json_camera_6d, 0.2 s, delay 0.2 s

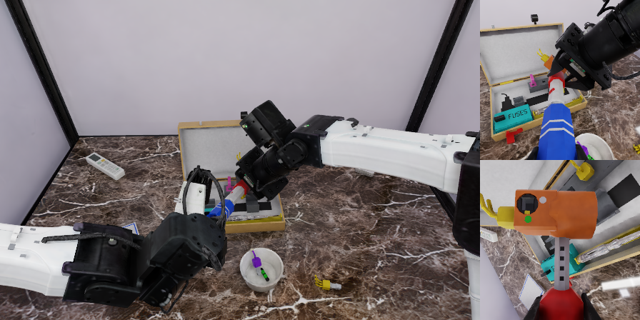R 12 56 725, -41 36 84, 66 76 -1, 30. L -45 106 574, 33 -27 91, 94 12 -31, 29. Camera 663, -1 -76 -65
{"right": {"position": [0.012, 0.056, 0.725], "rotation": [0.633, -0.546, 0.548, 0.656, 0.755, -0.005], "gripper": 0.030}, "left": {"position": [-0.045, 0.106, 0.574], "rotation": [0.028, -0.957, -0.290, 0.943, 0.121, -0.310], "gripper": 0.029}}

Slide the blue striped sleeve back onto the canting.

{"right": {"position": [0.012, 0.056, 0.725], "rotation": [0.633, -0.547, 0.549, 0.656, 0.754, -0.005], "gripper": 0.017}, "left": {"position": [-0.041, 0.101, 0.586], "rotation": [0.027, -0.956, -0.292, 0.943, 0.122, -0.310], "gripper": 0.023}}
